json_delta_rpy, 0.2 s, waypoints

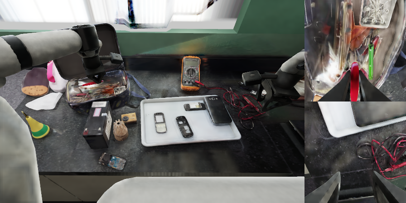R 414 -321 150, 0 8 -100, 99 -17 -1, 44. L 565 281 130, 16 8 -98, -89 -41 -18, 11. Base. Camera 66 59 523, 69 -1 -72, 0 -100 1

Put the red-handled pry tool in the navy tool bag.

{"right": {"position": {"x": 0.3, "y": -0.1, "z": -0.5}, "rotation": {"roll": -0.5, "pitch": 0.4, "yaw": -0.4}, "grip": 0.52}, "left": {"position": {"x": 2.0, "y": 3.2, "z": -23.2}, "rotation": {"roll": 0.1, "pitch": 0.2, "yaw": -0.2}, "grip": 0.07}}
